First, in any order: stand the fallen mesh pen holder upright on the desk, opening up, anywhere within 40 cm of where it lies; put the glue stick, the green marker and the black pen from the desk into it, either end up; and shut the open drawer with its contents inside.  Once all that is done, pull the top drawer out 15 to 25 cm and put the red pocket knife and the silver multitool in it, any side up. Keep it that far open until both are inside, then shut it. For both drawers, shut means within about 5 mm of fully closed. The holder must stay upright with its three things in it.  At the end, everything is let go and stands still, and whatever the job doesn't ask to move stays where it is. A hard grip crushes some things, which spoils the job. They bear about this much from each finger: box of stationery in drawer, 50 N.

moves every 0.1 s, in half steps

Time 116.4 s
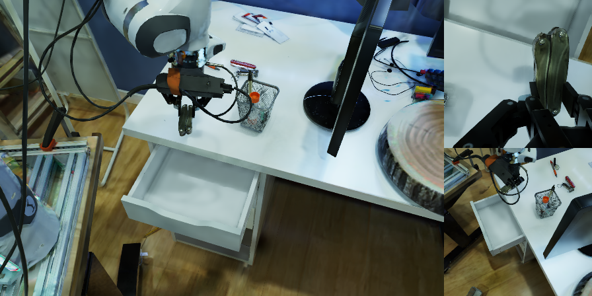C551 R474668407491600500401491504032e429511359

R464536401502526498490
R465540407502524498490
R464546411502522500490
R464554413500520500490
R469558414500520500490
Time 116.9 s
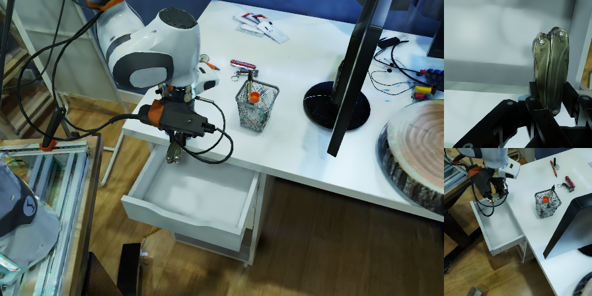C551 R469677392491600502403491522032e433513359

R475570427500516500490e566536501
R478580443500510500490
R483582456500506500490
R486590472
R491594485
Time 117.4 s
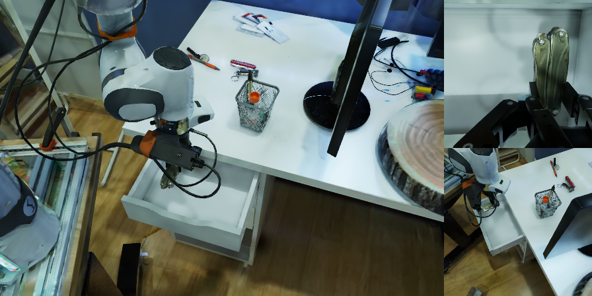C551 R466689383491600502405491531032e444521360

R495592495
R498596498
R500594500
R500586500
R500568500
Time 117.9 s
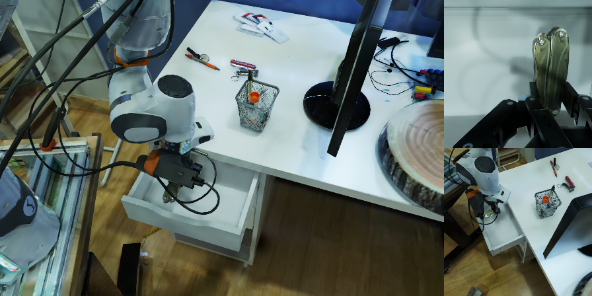C551 R466707383491600501406491532032e457538365

R498556500502494500490
R498544500502494500490
R498536500504494499490
R498528500504494499490
R498522498502492500490
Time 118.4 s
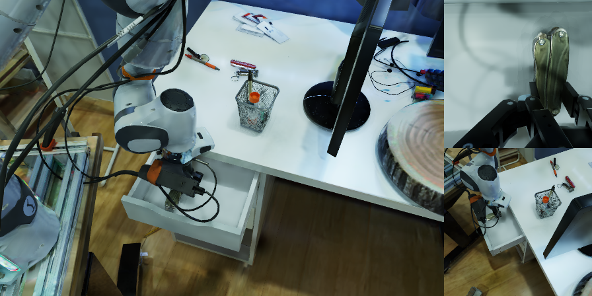C551 R466715383491600502406491533032e461547367

R497518496502492500490
R496516499502492500490
R495516497502492500490
R495516497502492500490
R497510495502492500519
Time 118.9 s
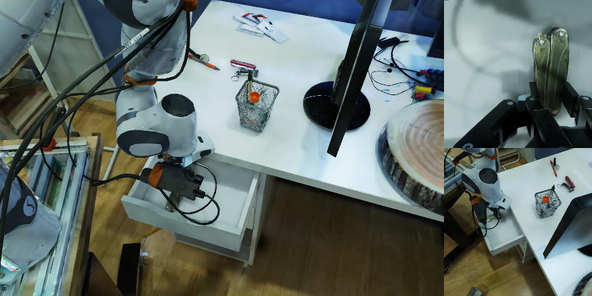C551 R466720383491600502406491533032e463551367

R497506495502492500519
R497500495502492500519
R497498495502492500512
R495498495502492500500
R495498493502492500500
